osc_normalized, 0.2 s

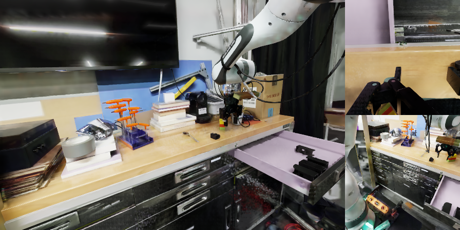R 647 -174 413, -1 0 -100, -4 100 0, 64. Camera 89 383 657, 91 -36 -23, -38 -92 -7

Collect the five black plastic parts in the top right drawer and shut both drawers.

[0.028, 0.133, -0.007, -0.004, -0.010, 0.037, -0.53]
